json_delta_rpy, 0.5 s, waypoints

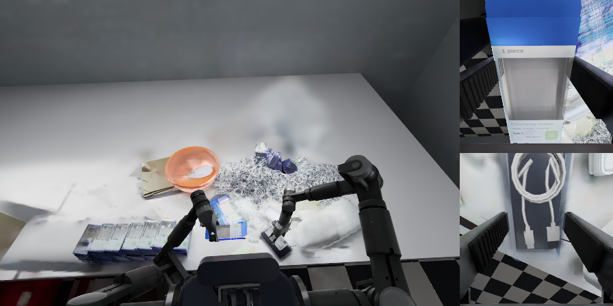R 389 -251 64, 0 -1 -100, 52 -86 0, 62. L 388 60 184, -2 -18 -98, 100 -8 0, 69. Camera -88 20 1280, 67 -3 -74, -6 -100 -1

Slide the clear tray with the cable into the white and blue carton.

{"right": {"position": {"x": 4.5, "y": 44.6, "z": 91.9}, "rotation": {"roll": -6.8, "pitch": 4.1, "yaw": 29.1}, "grip": 0.77}, "left": {"position": {"x": 1.2, "y": -1.4, "z": 1.4}, "rotation": {"roll": 0.2, "pitch": 0.1, "yaw": 0.3}, "grip": 0.84}}
